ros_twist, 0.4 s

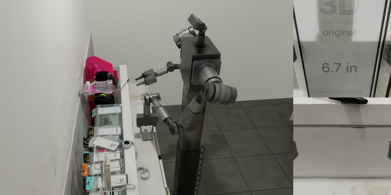R 366 -413 211, 93 1 -37, 2 -100 1, 80. L 332 -13 21, 0 -5 -100, -100 1 0, 80. Camera 495 1559 1407, -9 -82 -56, -99 10 0

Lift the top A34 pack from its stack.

right_twist: {linear: {x: 0.000, y: 0.000, z: 0.000}, angular: {x: 0.00, y: 0.00, z: 0.00}}
right_gripper: {position: 0.080}
left_twist: {linear: {x: 0.000, y: 0.027, z: 0.120}, angular: {x: -0.01, y: 0.01, z: 0.05}}
left_gripper: {position: 0.080}
